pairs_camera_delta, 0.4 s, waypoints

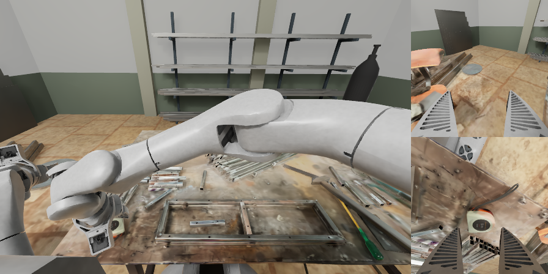R -315 283 554, -25 56 79, -87 23 -44, 86. L -633 129 614, -61 7 79, 75 -28 60, 119. Base. Camera 565, 1 -89 -46

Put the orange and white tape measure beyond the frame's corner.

R: position x=-4 y=+29 z=+17 rotation rx=-0.4 ry=+0.1 rz=-0.1 grip=+1 | L: position x=+0 y=+0 z=+0 | base forward=+0 left=+0 turn_left=+0.0
